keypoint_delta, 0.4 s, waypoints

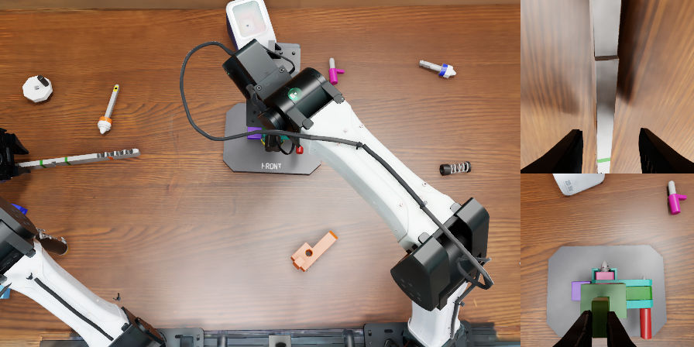R 27 700 359, 1 87 50, 100 2 -4, 10. L -494 862 309, 21 96 21, -16 -17 97, 37. Camera 896, 0 95 31, 100 0 0

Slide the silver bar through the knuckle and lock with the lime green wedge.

R500500500510500500490500500 L504515502505503490504498498
